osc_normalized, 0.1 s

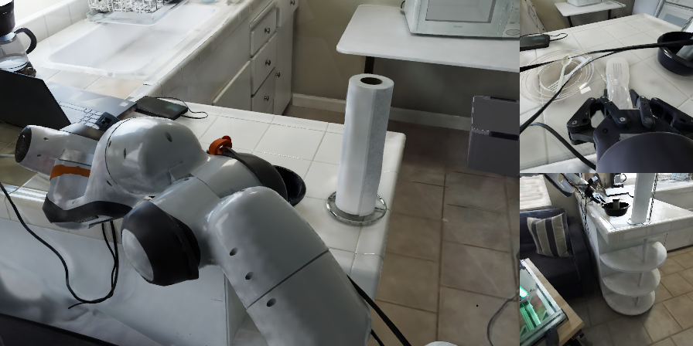R 763 256 330, 44 -65 -62, -83 -56 0, 55. Camera -293 185 1037, 83 -12 -55, -15 -99 0

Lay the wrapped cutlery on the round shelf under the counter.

[0.000, 0.000, 0.020, 0.000, 0.000, 0.000, 0.66]
